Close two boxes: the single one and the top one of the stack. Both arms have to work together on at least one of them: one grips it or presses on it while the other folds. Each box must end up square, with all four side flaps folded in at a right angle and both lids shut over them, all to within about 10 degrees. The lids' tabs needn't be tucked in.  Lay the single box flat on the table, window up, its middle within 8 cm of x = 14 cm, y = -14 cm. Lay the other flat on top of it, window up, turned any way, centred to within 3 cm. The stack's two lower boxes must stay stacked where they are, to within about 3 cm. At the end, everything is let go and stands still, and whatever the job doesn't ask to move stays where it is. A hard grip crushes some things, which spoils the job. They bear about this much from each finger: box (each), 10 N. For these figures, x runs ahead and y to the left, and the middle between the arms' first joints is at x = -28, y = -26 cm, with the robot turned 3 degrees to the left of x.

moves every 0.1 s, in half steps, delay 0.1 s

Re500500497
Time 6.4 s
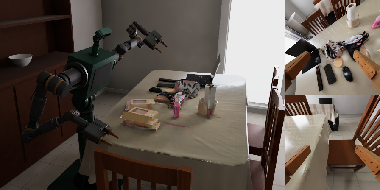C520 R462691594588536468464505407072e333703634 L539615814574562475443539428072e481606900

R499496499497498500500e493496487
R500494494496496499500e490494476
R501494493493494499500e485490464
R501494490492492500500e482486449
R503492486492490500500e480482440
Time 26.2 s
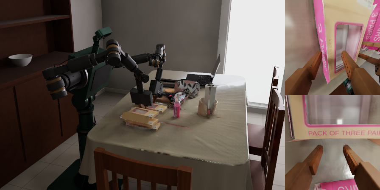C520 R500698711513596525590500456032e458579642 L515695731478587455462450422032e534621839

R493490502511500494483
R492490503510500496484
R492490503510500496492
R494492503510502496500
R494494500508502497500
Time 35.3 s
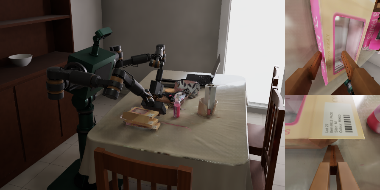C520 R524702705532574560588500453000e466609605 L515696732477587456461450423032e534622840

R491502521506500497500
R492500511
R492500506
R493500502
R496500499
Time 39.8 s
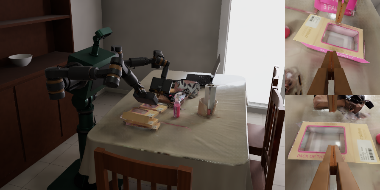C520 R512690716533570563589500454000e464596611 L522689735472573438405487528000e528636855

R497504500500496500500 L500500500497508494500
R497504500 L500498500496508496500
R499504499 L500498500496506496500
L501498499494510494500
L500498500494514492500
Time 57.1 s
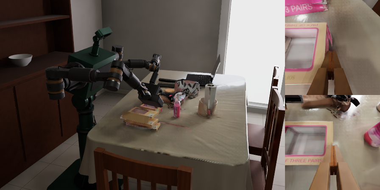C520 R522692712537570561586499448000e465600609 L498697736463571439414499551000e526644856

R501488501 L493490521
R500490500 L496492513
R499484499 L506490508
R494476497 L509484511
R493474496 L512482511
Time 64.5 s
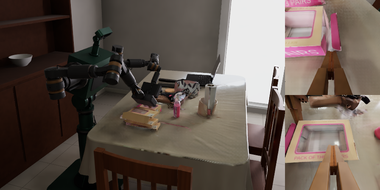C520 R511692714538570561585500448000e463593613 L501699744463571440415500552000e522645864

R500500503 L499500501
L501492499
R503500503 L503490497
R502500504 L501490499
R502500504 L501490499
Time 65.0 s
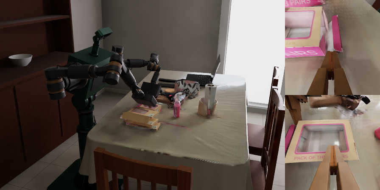C520 R511692715538570561585500448000e463593613 L501698744463571440415500552000e521645864

R502500504 L501492499
L501494499
L500496497
L497496497
L497496497
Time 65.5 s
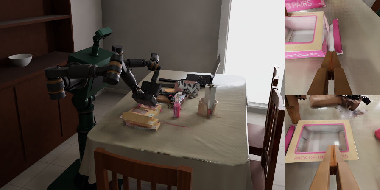C520 R512692715538570561585500448000e463593614 L501696743463571440415500552000e522644864

L499496499
L499496499
L499496499
L499496499
L498496496
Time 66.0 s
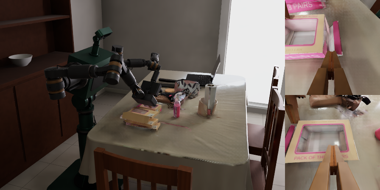C520 R512692715538570561585500448000e463593614 L501696743463571439414500552000e522643863

L498496496
L497496497
L499496499
L499496499
hold
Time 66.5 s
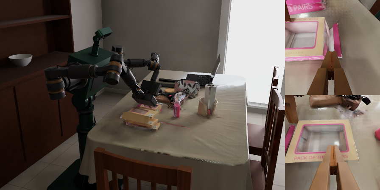C520 R512692715538570561585500448000e463593614 L500695742463571439414500552000e523643862

hold
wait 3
L493498490
R501500501 L485498480500498500500
L483498478
R500500503 L483498478500498500500
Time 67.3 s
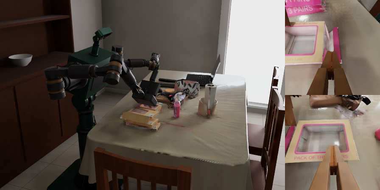C520 R512692715538570561585500448000e463593614 L499694740464571439414500551000e524643861

L483498478
L484498482500498500500
L485500480
L483502478
L483502478
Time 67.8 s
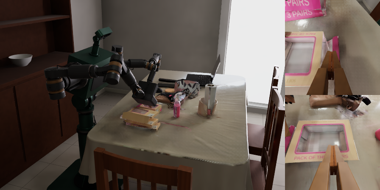C520 R512692716538570561585500448000e464594614 L494694734465571439413500549000e527643855

L485500478
L484502476
L487502482
L500502489
L511504488
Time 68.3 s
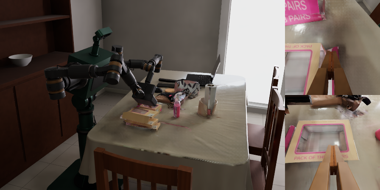C520 R512692716538570561585500448000e464594614 L491694728465571439413500549000e529643849

L513504490
L508504494
L506504497
L504502498
L500492506
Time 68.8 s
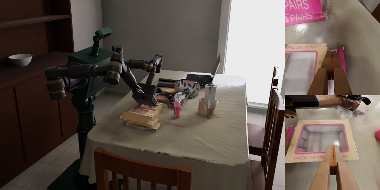C520 R512692716538570561585500448000e464594614 L493695726465571439413500549000e530643847

L497486514
L499490510
L502496513
L503500517
L505502518
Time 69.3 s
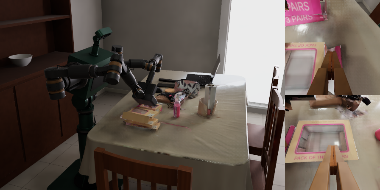C520 R512692716538570561585499448000e464594614 L493693729465571438413500549000e529643850

L505500515
L503500514
L503500514
L505500513
L504500510
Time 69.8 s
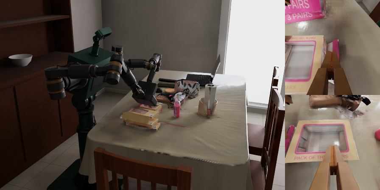C520 R512692716538570561585499448000e464594614 L494693733465571438413500549000e527642854

L502500510
L500500508
L502500507
L502500507
L502500507
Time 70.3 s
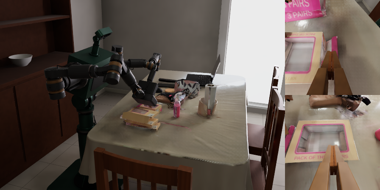C520 R512692716538570561585499448000e464594614 L495693735465571438413500549000e526642856

L503502506
L502502504
L500500506
L500500506
L502500504
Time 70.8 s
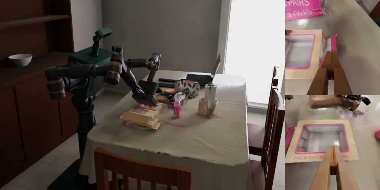C520 R512692716538570561585499448000e464594614 L495693737465571438413500549000e525642858

L502500504
L502500504
L502500504
L500500506
L500500506
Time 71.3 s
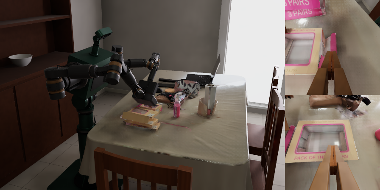C520 R512692716538570561585499448000e464594614 L496693738465571438413500549000e525642859

L502500504
hold
hold
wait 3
L489504503
L477508506
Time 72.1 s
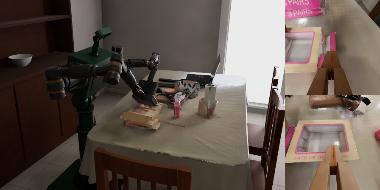C520 R512692716538570561585499448000e464594614 L495693739465571438413500550000e524643860

L473508508
L477506506
L487516499
L494524494
L496518496
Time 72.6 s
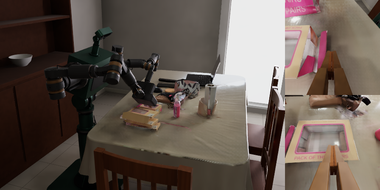C520 R512692716538570561585499448000e464594614 L491696740465571438413501550000e523644861

L503506497
L508498497
L511492494
L514490491
L520492488
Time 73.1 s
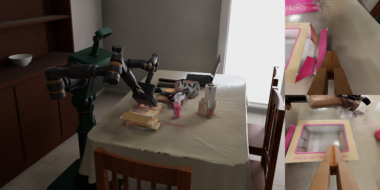C520 R512692716538570561585499448000e464594614 L492697738465571438413500549000e524645860

L524496487
L518498490
L517500491
L518502490
L511502494
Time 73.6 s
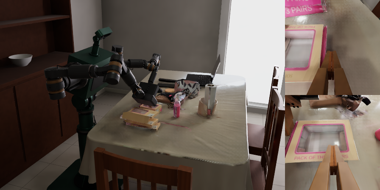C520 R512692716538570561585499448000e464593614 L497696736465571438413500549000e525644857

L506500500
R501494501 L499494513
R501486501 L493490521
R500490500 L496494513
R501486496 L503490508
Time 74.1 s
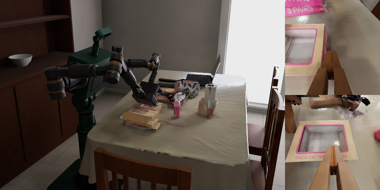C520 R512691716537570561585500448000e463592614 L498695737465571438413500549000e525643859

R501476493 L506484511
R503472491 L509480511
R503474491 L510480513
R503474494 L510482513
R503478494 L507486510
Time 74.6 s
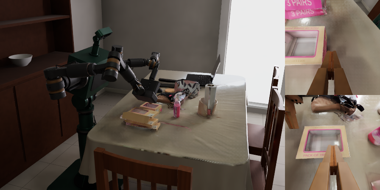C520 R512685714537570561585500448000e461589612 L499691741464571439413500550000e524641862

R503478494 L507484510
R501474493 L509482511
R501472493 L509482511
R503472491 L507480513
R503472491 L510480513
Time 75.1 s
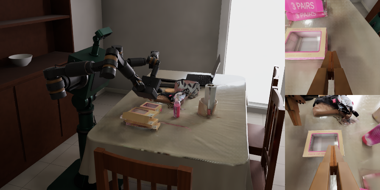C520 R512679713537570561585500448000e459585610 L500687743464571439413500550000e522639864

R503478494 L509486508
R501490499 L504494504
hold
hold
hold
